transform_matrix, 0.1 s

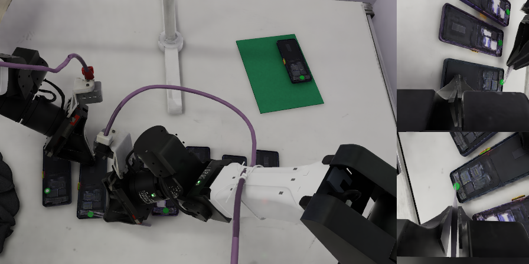R 165 87 34, -3 82 -57, 82 -31 -48, 8. L 274 133 27, -22 -82 -53, -82 -14 56, 0. Camera -2 4 722, 44 -11 -89, -2 -99 11
right matrix: 0.570 0.821 -0.031 0.165 0.484 -0.305 0.820 0.087 0.664 -0.483 -0.572 0.034; gripper: 0.008
left matrix: 0.533 -0.817 -0.221 0.274 -0.557 -0.142 -0.818 0.133 0.637 0.559 -0.531 0.027; gripper: 0.000

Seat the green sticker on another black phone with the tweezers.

right matrix: 0.535 0.845 -0.014 0.169 0.435 -0.261 0.862 0.096 0.725 -0.467 -0.507 0.062; gripper: 0.000
left matrix: 0.470 -0.866 -0.170 0.282 -0.551 -0.137 -0.823 0.132 0.690 0.480 -0.542 0.053
